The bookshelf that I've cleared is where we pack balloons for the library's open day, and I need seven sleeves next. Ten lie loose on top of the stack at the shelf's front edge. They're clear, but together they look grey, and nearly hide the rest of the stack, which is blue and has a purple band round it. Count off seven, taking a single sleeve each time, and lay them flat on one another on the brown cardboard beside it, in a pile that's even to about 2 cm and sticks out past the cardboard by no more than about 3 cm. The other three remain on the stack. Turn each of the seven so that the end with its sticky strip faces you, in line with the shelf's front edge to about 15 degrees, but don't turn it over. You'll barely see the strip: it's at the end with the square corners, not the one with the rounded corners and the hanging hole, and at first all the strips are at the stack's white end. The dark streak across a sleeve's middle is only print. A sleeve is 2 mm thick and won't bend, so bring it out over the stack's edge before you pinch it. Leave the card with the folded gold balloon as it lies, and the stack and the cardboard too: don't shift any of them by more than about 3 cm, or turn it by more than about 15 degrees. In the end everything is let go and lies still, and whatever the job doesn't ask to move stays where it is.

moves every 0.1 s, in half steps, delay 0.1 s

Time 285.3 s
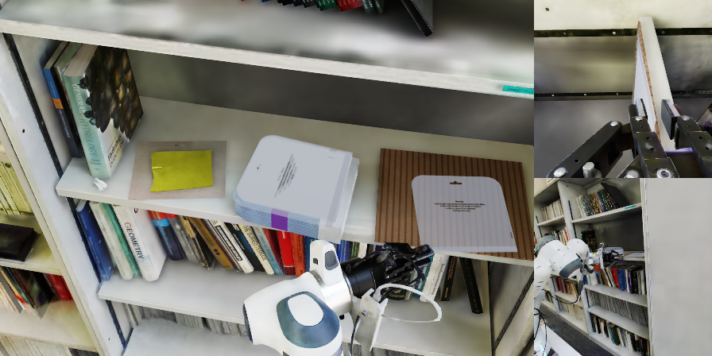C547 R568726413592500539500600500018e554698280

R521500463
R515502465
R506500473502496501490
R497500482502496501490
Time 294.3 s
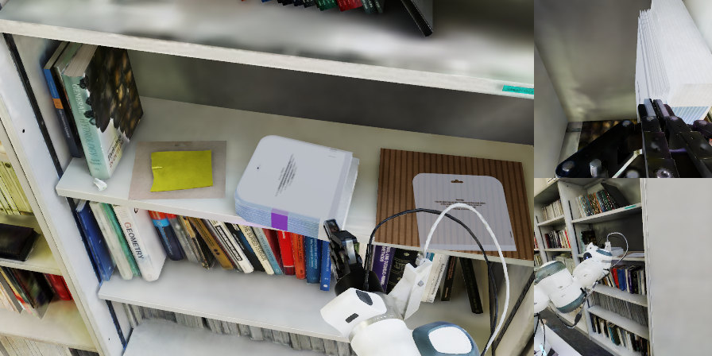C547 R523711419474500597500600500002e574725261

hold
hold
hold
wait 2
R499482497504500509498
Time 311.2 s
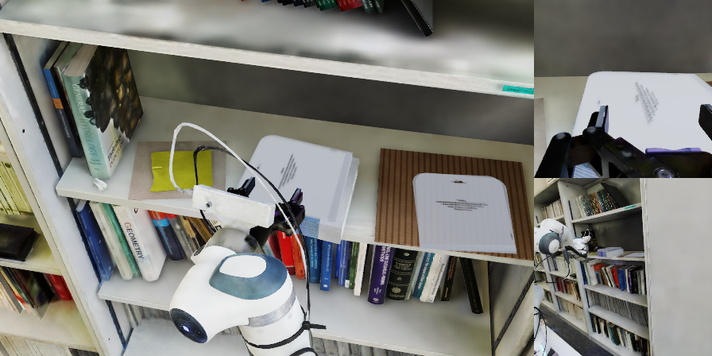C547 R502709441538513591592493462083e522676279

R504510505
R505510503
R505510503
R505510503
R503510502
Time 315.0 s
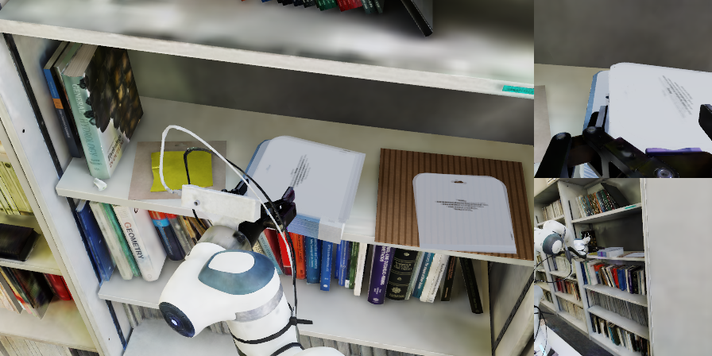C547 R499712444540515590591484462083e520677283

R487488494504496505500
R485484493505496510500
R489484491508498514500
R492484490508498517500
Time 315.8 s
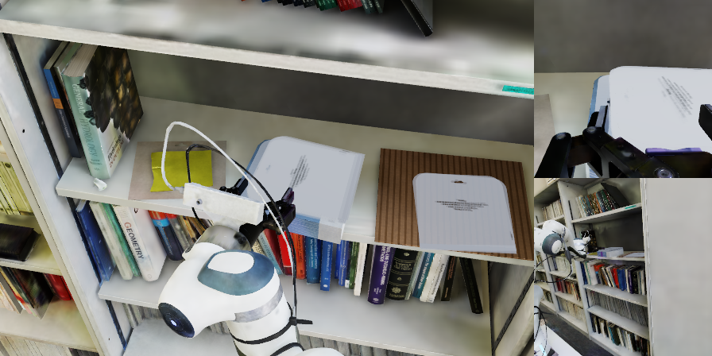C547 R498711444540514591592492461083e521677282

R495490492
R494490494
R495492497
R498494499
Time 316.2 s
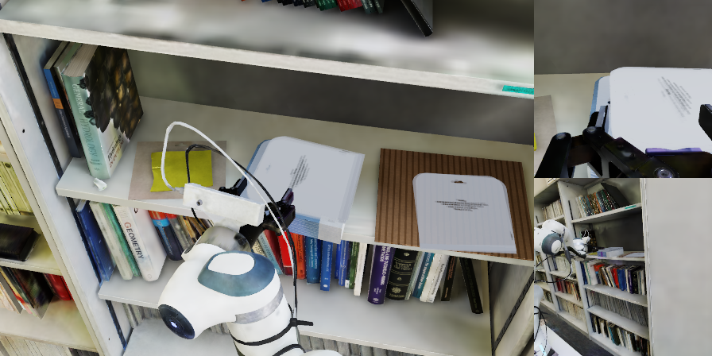C547 R498710443539514591592493461083e521677282

hold
hold
hold
hold
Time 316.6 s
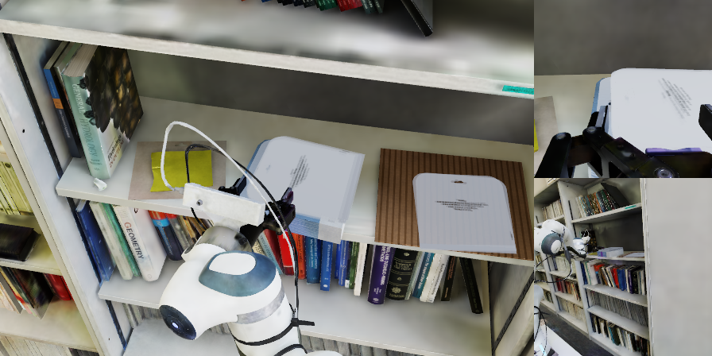C547 R498709443538514591592493462083e521677281

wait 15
R500500500500500500460
R500500500500500500460
R500500500500500500460
R500500500500500500460
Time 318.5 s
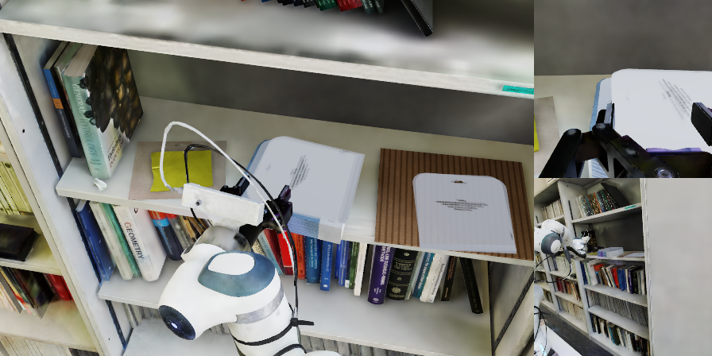C547 R497709443538514591592493462067e521676281

R500500500499500502460
R502500501499500502461
R502500501499500502469
R502500501500500500478
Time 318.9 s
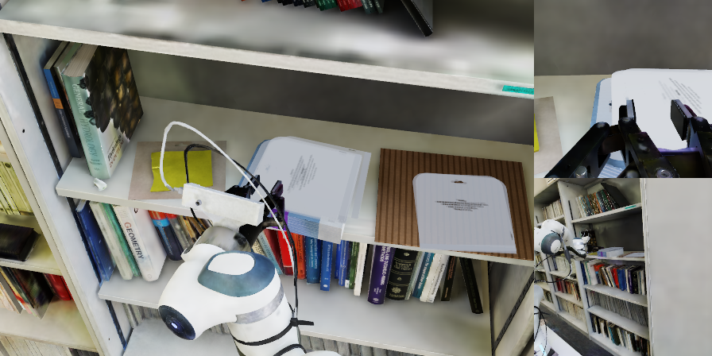C547 R497709443538514591592493462032e521676281

R500500500500500500487
hold
hold
hold
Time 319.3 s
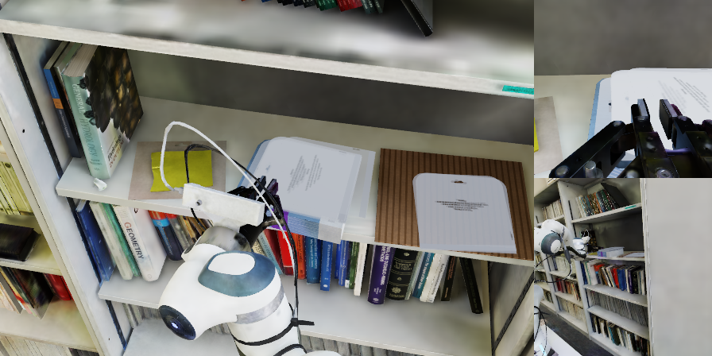C547 R498709443538514591592493462014e521676281

hold
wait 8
R494486484500500500514
R487470468500500500514
R489468443505496515512
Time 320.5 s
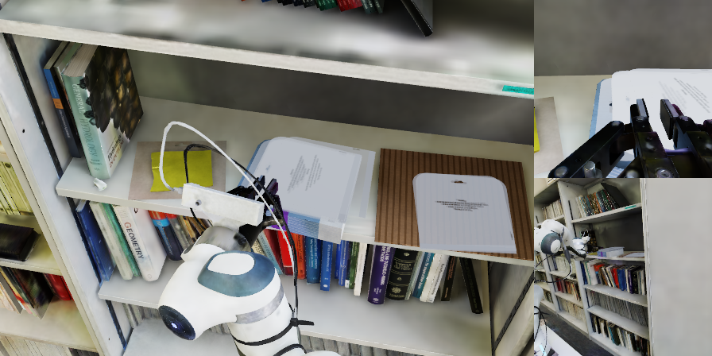C547 R497708443538513591592493462020e521676280

R493476425511492528500
R513492413515490540500
R529502409518488547500
R547500411520484551500
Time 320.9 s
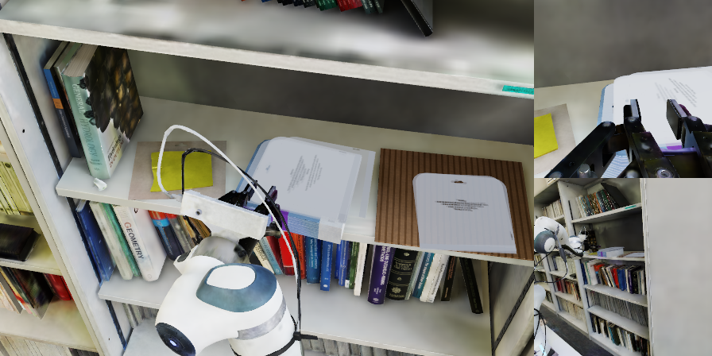C547 R496705434534513593593507465028e524675272

R557496411521480553500
R566492411521480556511
R570492412520480558511
R548488431515484543510
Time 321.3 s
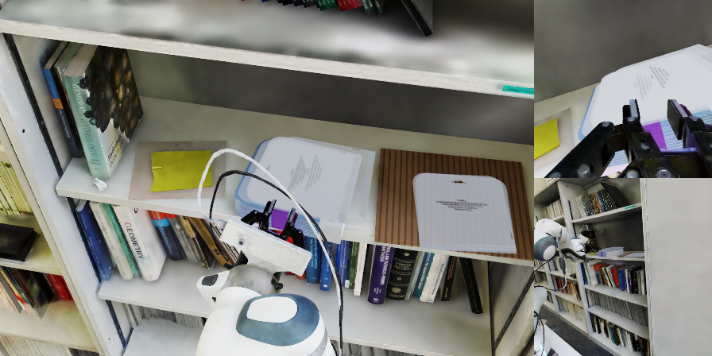C547 R505708424526512596591532472034e538679262

R550486437515484543500
R552486441517482544500
R539486454514486535500
R552492455513486539500
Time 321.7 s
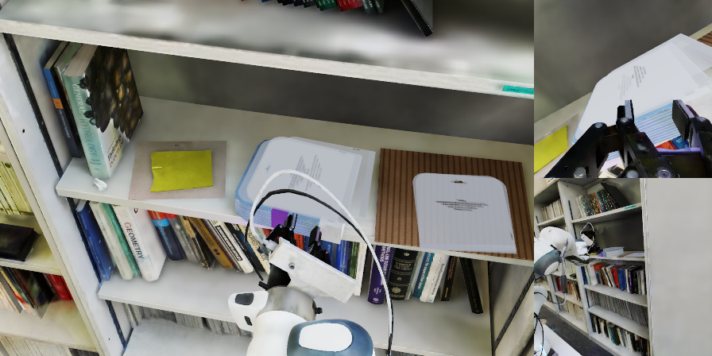C547 R513708417517511598583551480039e552690253

R561496456513484544500
R570500461514482549500
R579500462515482555500
R578500471514482556500
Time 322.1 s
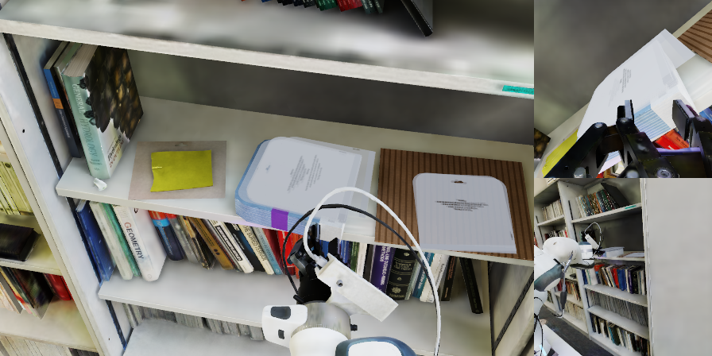C547 R522710412508510599572568487039e562700247

R573494482514482556500
R565492494514480556500
R558490506512480555500e554624515
R548490518510480556500
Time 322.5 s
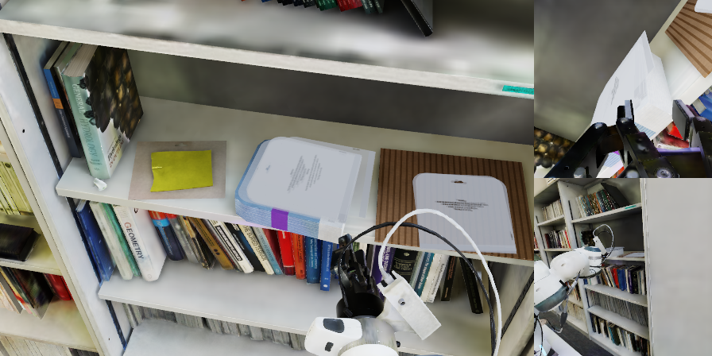C547 R533713409498508600552585494039e570715243

R537490528507480556500
R527490536504480557500
R521490542504480557500
R514488545502480556500
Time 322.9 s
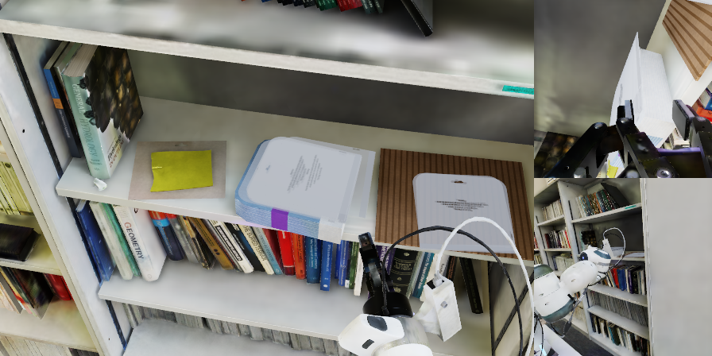C547 R539713411487505599527596499039e574725247

R510488544500480557500
R505490548500486540500
R500490548502492523500
R498490541501496510500
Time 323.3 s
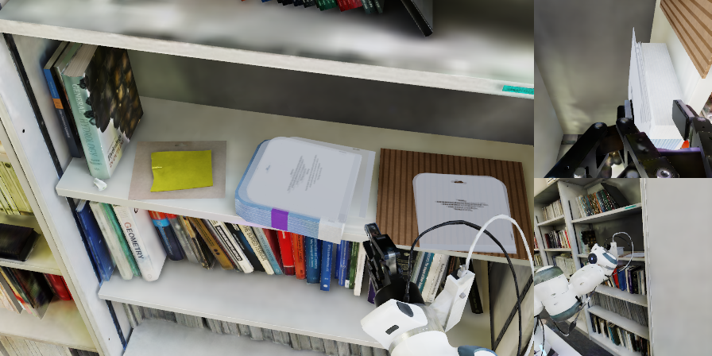C547 R540713416478501597503600499039e575728254

R496490536501498506494
R498492532502500504494
R501496529502500501494
R502498527
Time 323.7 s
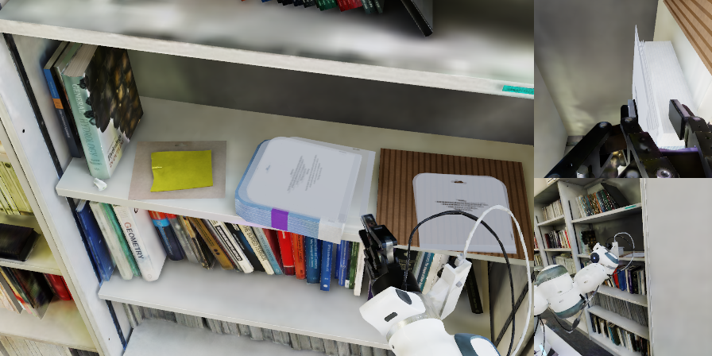C547 R538712420476500597500600500033e575728259

R502500527502500501489
R502500527502500501490
R502500527502500501490
R502500523
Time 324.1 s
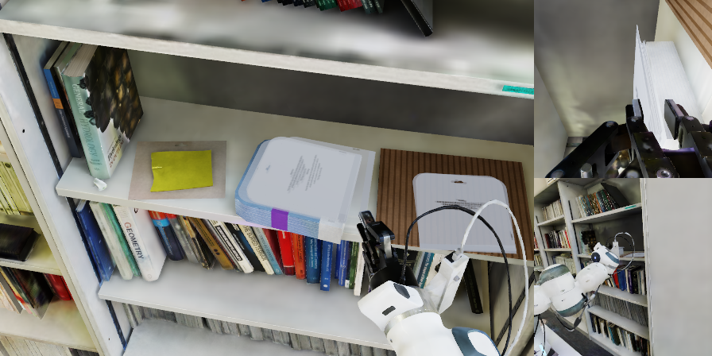C547 R538712423476500597500600500023e575729261

R504500517
R504500512
R505500510
R506500509
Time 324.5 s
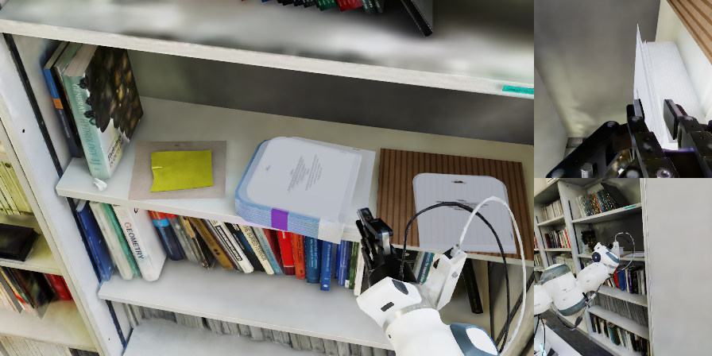C547 R538712424476500597500600500023e575729263

R506500509
R505500508
R501500506
R500500504
hold
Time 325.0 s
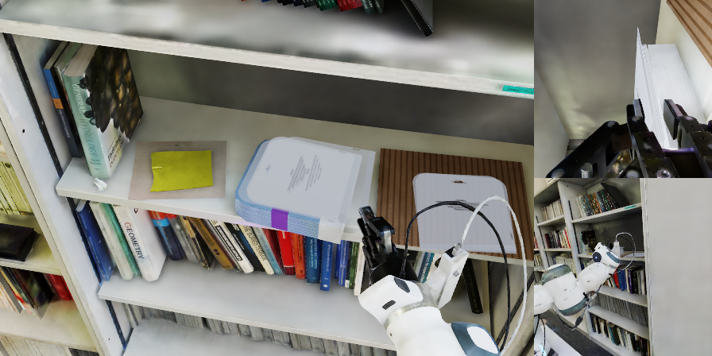C547 R538712425476500597499600500023e575729264

hold
hold
hold
hold
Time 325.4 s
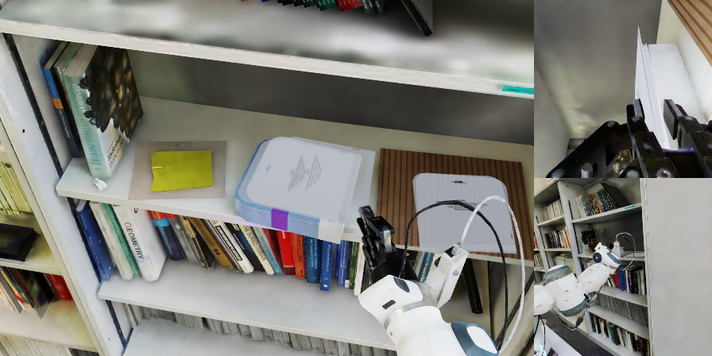C547 R538712425476499597499600501023e575730264

hold
hold
R499500497498502499477
R499500497498502499477
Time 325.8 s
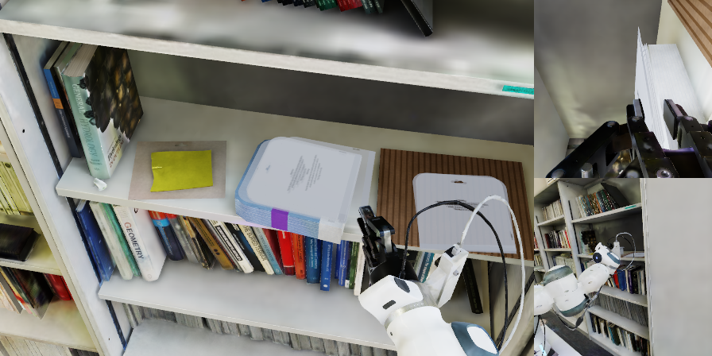C547 R538712425476499597499600501022e575730264

R499500497498502499479
R499500497498502499488
R499500497
hold
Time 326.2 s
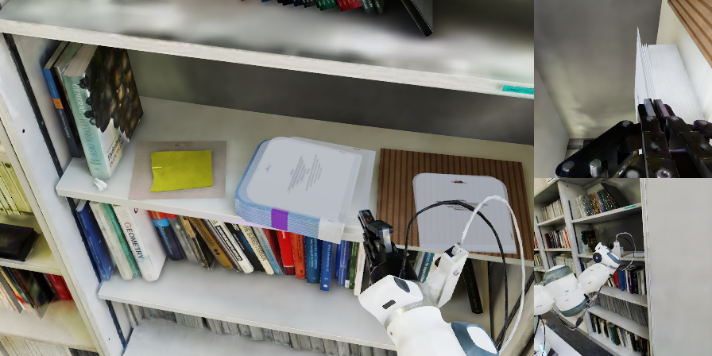C547 R538712426476499597499600500002e575730264

hold
hold
hold
hold
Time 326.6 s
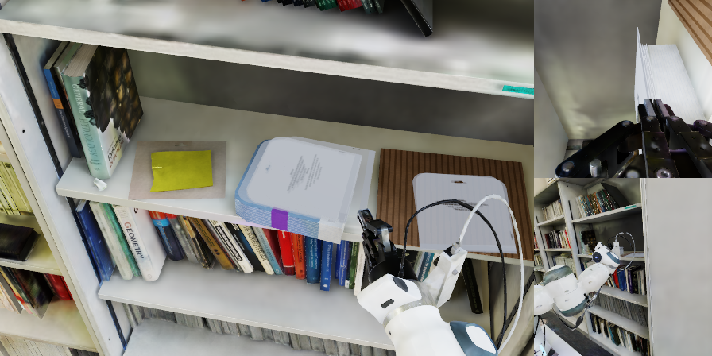C547 R538712426477500597500600500002e575730264

hold
R502482497505500508498
R500462496509500515498
R518454476510516514498
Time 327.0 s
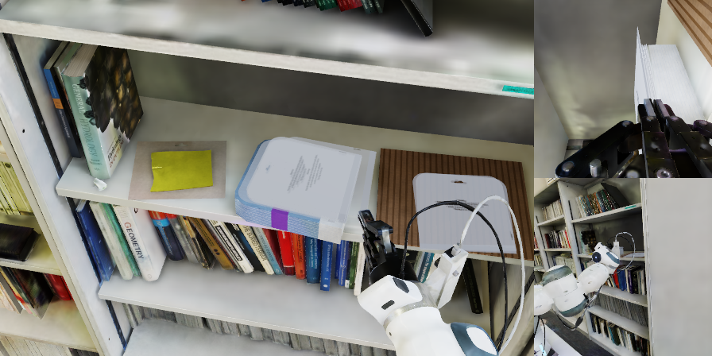C547 R538711425477499597499600500002e575731263

R534458458509532513498
R550472444508544510498e517576433
R557484432508548510498e512556422
R562494435506552509498
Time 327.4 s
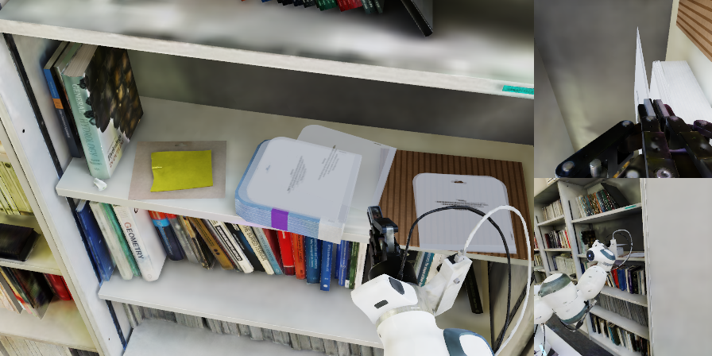C547 R543706421493497600498600503002e577737258

R558498442505552508498
R552496452506552506498e495474445
R547496463506552506498e491448459
R545496474507552504498
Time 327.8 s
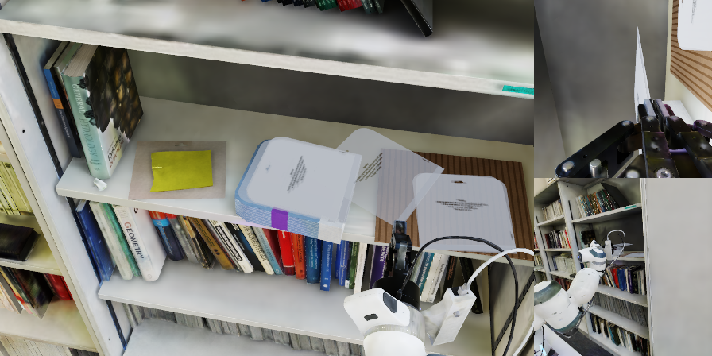C547 R553705413521496598498600504002e577739249

R542496482505554503498
R537494490504554500498e472380506
R533490497506554499498e464364522
R528490504507554497498
